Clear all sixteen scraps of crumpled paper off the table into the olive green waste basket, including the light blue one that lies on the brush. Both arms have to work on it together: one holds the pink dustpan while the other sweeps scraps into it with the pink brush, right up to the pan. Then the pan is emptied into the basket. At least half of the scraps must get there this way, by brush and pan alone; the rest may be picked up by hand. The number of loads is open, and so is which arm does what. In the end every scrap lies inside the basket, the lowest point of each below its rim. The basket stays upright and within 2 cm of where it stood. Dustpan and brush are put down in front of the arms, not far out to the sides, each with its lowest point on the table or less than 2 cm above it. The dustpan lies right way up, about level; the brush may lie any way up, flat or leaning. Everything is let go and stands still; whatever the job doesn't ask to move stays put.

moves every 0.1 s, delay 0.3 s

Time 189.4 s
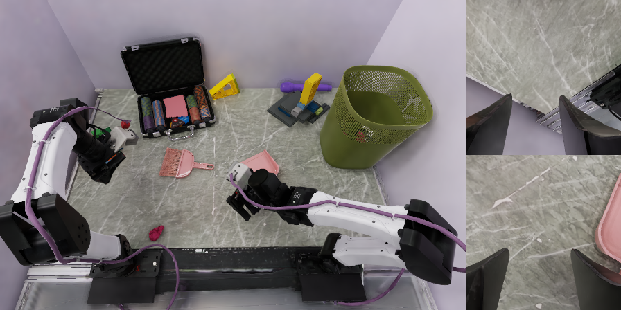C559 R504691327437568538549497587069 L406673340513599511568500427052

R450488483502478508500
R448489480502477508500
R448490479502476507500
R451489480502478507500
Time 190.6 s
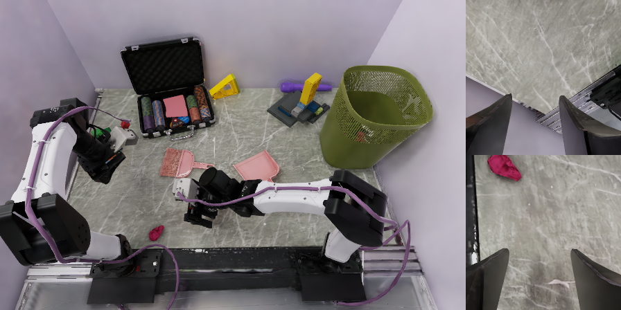C559 R469692317423564500499499600069 L406673340513599511568500427052

R463497473498477502500
R475498475498481502500
R483503477498485501500
R488506478498488501500
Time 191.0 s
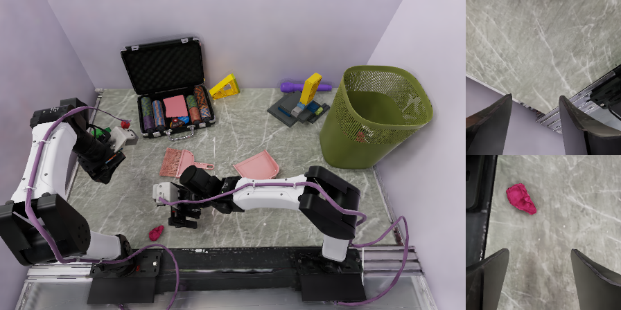C559 R456692314423562487482498598069 L406673340513599511568500427052

R486507480498489501500
R485506481498490502500
R487503483498491502500
R488501484499492503500
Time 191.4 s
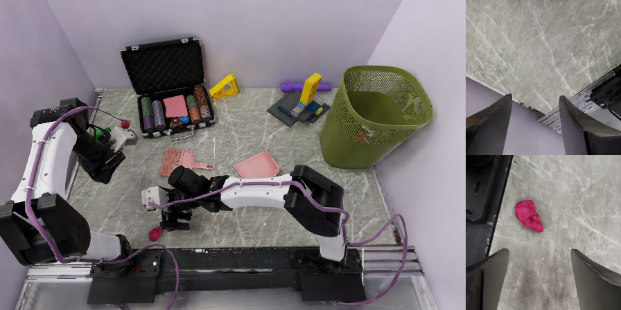C559 R451695311425562478472499596069 L406673340513599511568500427052

R487499484499492503500
R487499484499492503500
R486499484499492503500
R489498486498493503500
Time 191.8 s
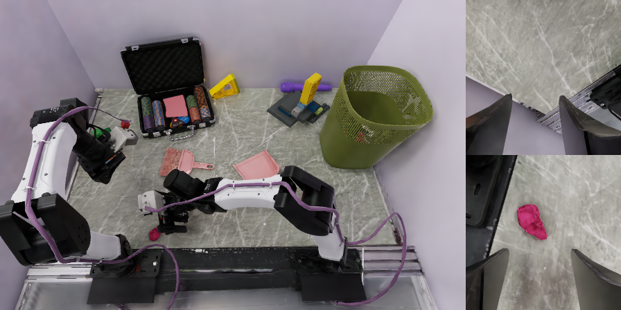C559 R449697309426563476469499595069 L406673340513599511568500427052

R492496486498493503500
R494495487498494503500
R494494487499494503500
R494494488499495503500
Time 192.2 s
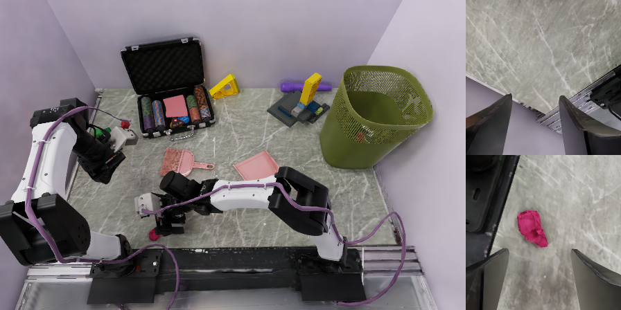C559 R446699309426563475467499594069 L406673340513599511568500427052

R494494488499495503500
R495494489499495503500
R496495493499496502500
R498497497
